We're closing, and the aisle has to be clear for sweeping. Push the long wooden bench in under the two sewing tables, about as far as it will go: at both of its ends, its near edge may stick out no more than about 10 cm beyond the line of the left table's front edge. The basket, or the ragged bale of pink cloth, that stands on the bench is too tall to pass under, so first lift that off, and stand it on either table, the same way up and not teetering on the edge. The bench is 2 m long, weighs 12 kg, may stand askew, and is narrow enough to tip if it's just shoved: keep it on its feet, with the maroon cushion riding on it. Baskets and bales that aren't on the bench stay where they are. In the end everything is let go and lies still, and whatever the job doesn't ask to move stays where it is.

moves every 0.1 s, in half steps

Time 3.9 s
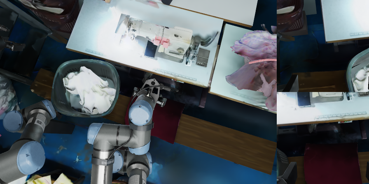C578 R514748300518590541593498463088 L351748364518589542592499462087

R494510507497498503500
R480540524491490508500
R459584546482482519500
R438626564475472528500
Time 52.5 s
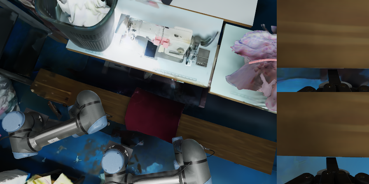C578 R610940220520596519595486472000 L434940281519596519595486472000

R502496506 L502496506
R504494505 L503494507
R504494505 L504494509
R505494507 L505492511
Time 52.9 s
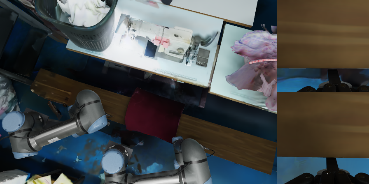C578 R610940221520596519595486472000 L434940281519596518595487472000

R506492508 L507492510
R507492510 L507492512
R507490510 L507492512
R508490514 L508490514
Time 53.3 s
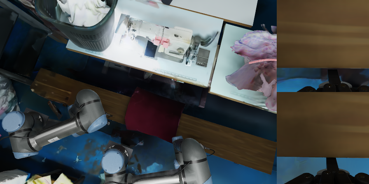C578 R610940221520596519595486472000 L434940282519597518595487472000

R508490514 L508488514
R509492516 L509490516
R507492517 L509492516
R508494518 L510494518
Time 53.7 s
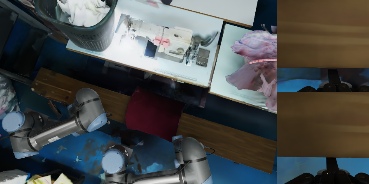C578 R611939223520596519595486472000 L434939284519596518595487472000

R509494520 L510496518
R510494522 L510496522
R500500500 L500500500500500500500
R500500500500500500500 L500500500
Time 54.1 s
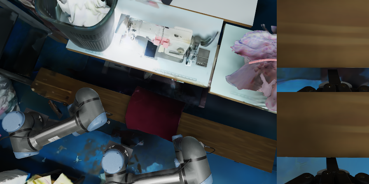C578 R610939224519596518595486472000 L434939284519597518595487472000

R499498498 L498500496
R497498488 L498500496
R499498487 L498500496
R499498487
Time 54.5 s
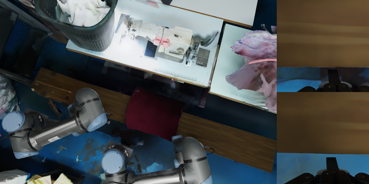C578 R610939223519596519595486473000 L434939284519596518595487472000

R502498495
R502498495
R502498495
R503498497
hold
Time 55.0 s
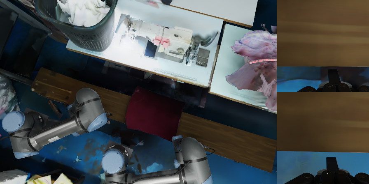C578 R610939222519596519595486472000 L434939284519596518595487472000

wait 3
R503504503 L502504499
R509508505 L506508499
R507508506 L507506501
R501506506 L506502504
R497502508 L502500506
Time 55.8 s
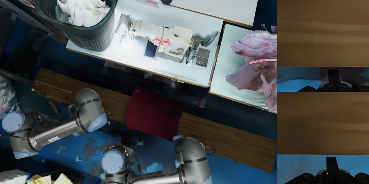C578 R612940223520596519595486472000 L435940283519597518595487472000

R497502508 L502498506
R498500510 L503496507
R498498510 L505496507
R498498512 L506494508
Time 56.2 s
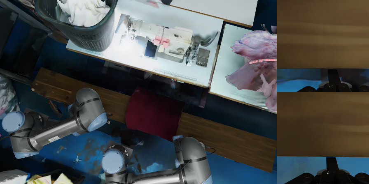C578 R612940223520596519595486472000 L435940284519597518595487471000

R500498511 L507494510
R501498513 L507492512
R502496514 L508490514
R503494518 L510490518
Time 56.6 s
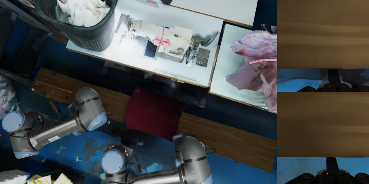C578 R612939224519596518595486471000 L435940284518597517595487471000

R504492520 L510490518
R504494520 L511490519
R504496520 L511492519
R503498523 L511494519
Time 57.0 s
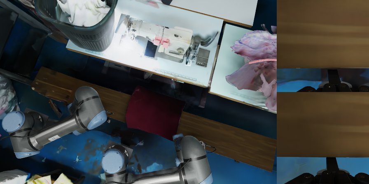C578 R612939225519596518595486471000 L435939286518597517595487471000

R503498523 L511494519
R504498524 L512494519
R500500500500500500500 L500500500500500500500
R500500500 L500500500
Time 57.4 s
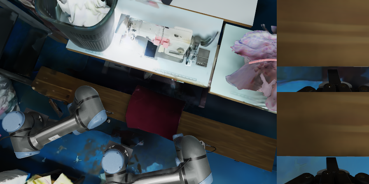C578 R612939225519597518595487471000 L435939286518597517595488471000

R498500490 L499498494
R500500496 L499498494
R498500494 L499500494
hold
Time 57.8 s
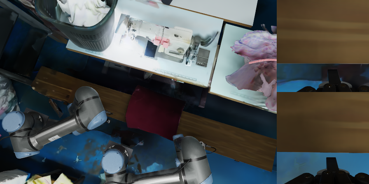C578 R612938224519596518595486471000 L435939286518597517595487471000

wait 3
R497508503 L505504502
R496516506502498499500 L509508505503498497500
R497516508 L509508507
R500510509 L505504507
R501502506 L502498506
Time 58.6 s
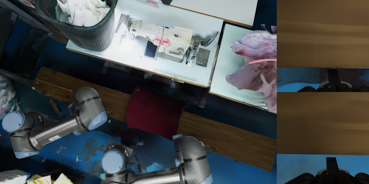C578 R612940225520596519595486472000 L436940286519596519595486472000

R499502507 L502498506
R498500510 L502496506
R500500509 L503494507
R500498511 L504492509
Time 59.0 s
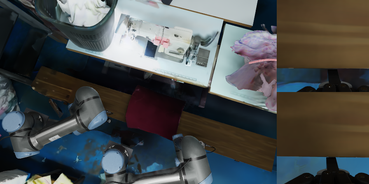C578 R612940226520596519595486472000 L436940287519596518595487472000

R501498508 L505492511
R502496510 L506492513
R503496512 L508492514
R504494514 L509490516
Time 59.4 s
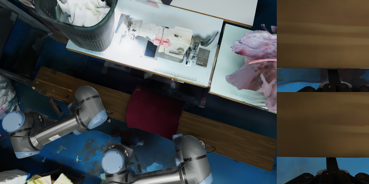C578 R612940226519596519595486472000 L435940287519597518595487472000

R504494514 L509490516
R505494515 L509490516
R504496514 L508490514
R504496514 L508490514
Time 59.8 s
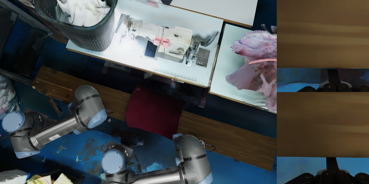C578 R612939227519596519595486471000 L436940288519597518595487472000

R503496516 L508490514
R503496516 L508492514
R503498516 L508494514
R503498516 L508494514
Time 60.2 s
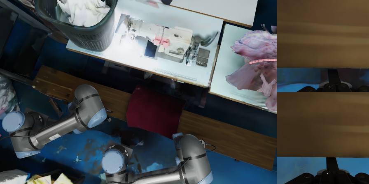C578 R612939228520596518595486471000 L436939289519597518595487472000

R503498516 L508494514
R503498516 L508494514
R505498515 L508494514
R505498517 L509494516
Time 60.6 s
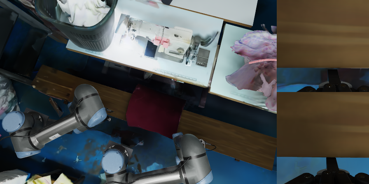C578 R613939229519596518595486471000 L436939290519597518595487472000

R505498517 L511496515
R505498517 L511496515
R503498516 L510496513
R503498516 L508494514
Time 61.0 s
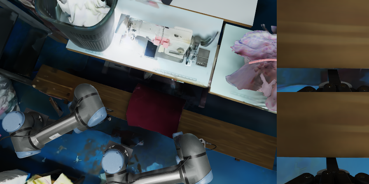C578 R613939230519596518595486471000 L436939290519597518595487472000

R503498516 L508494514
R503498518 L509494516
R505498517 L508494514
R505498517 L509494516
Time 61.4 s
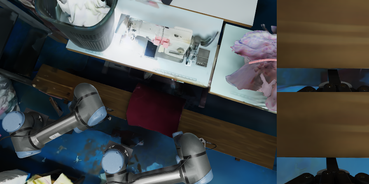C578 R613939231519596518595486471000 L437939291519597518595487472000

R505498515 L508494514
R503498518 L508496514
R503500516 L508496514
R503500518 L509496516
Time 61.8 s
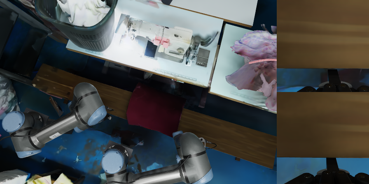C578 R614939232520596518595486471000 L437939292519597518595487472000

R505500515 L508496514
R503500516 L508494514
R503500516 L507494512
R503500516 L508494514
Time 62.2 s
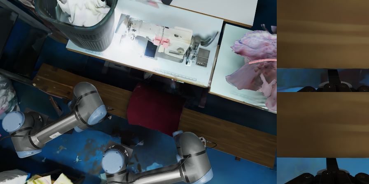C578 R614939232520596518595486471000 L437939293519597518595487472000

R503500516 L508496514
R502500514 L509496511
R502500514 L509494511
R502500514 L507494512
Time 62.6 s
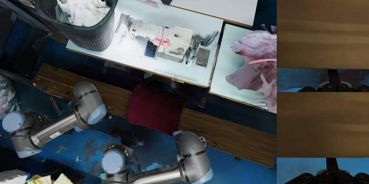C578 R614939233520596518595486471000 L437939294519597518595487472000

R501500517 L508494514
R502500519 L508494514
R500500515 L509494511
R502500514 L509496511
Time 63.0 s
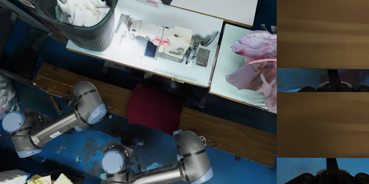C578 R614938234520596518595486471000 L438939295519597518595487472000

R502500514 L508496509
R502500514 L508496509
R501500513 L506494508
R501500513 L506494508
R501500513 L506494508
R501500513 L506494508
R500500511 L506496508
R500500511 L505496507
R500500511 L505496507
R500500511 L505496507
R500500511 L505496507
R500500511 L505496507
R500500511 L505496507
R500500511 L505496507
R501500513 L506496508
R502500514 L507496510
R503500516 L507496510
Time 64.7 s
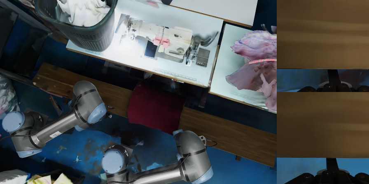C578 R615938235520596518595486471000 L438939295519596518595487472000

R503498516 L507496512
R503498516 L507496510
R503498518 L507496512
R503498518 L507496512
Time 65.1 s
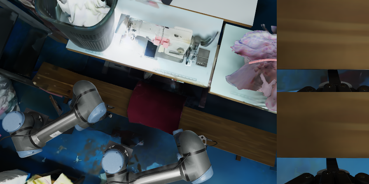C578 R615938235520596518595486471000 L438939296519596518595487472000

R504498520 L508496514
R504498520 L507496512
R505496522 L507496512
R504496520 L507496512
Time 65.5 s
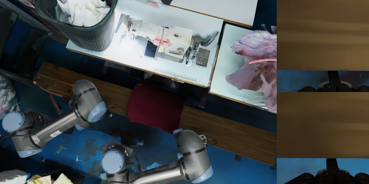C578 R615938237519596518595486471000 L439939298519596518595487472000

R504496520 L507496512
R504496520 L507496512
R505496522 L507496512
R505496522 L507496512
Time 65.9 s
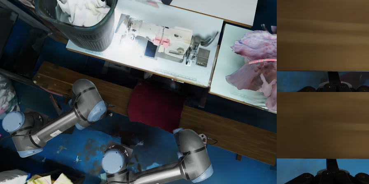C578 R615938238519596518595486471000 L439939299519596518595487472000

R507496521 L507494512
R506496519 L507496510
R506496519 L507496510
R506496519 L507496510
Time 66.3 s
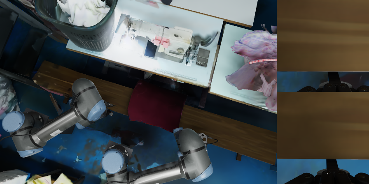C578 R616938239519596518595487471000 L439939300519596519595487472000

R507498521 L507496510
R507498521 L507496510
R505496522 L507496510
R504498520 L505496511
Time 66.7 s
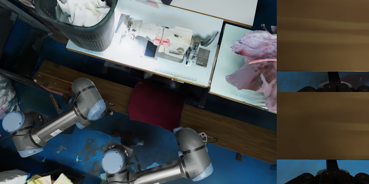C578 R616938240519596518595486471000 L440939301519596519595487472000

R504498520 L507496510
R504498520 L507496510
R504498520 L506496508
R504498520 L506496508
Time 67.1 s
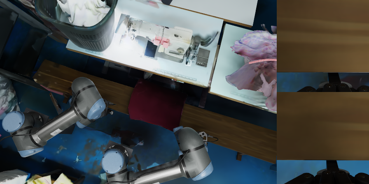C578 R617938242519596518595486471000 L440939302519596519595487472000

R504498520 L506498508
R504498520 L507498510
R504498520 L505498511
R504498520 L504496509
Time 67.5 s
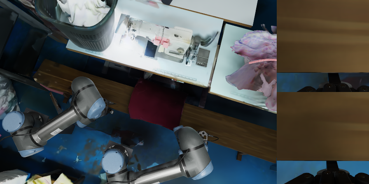C578 R617938243519596518595486471000 L441939304519596519595487472000

R502498521 L506496508
R502500521 L506496508
R504500520 L507498510
R504500520 L507496510
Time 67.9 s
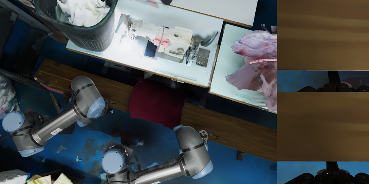C578 R618938244520596518595486471000 L441939305519596519595487472000

R503500516 L507496510
R501500517 L506496508
R502500519 L504498509
R502500519 L506496508
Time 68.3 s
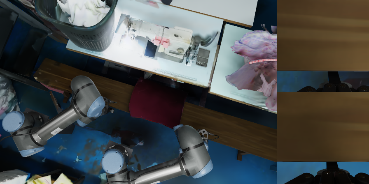C578 R618938246520596518595486471000 L441939306519596519595487472000

R502500519 L504496509
R502500514 L505496507
R502500514 L505498507
R502500514 L505498507
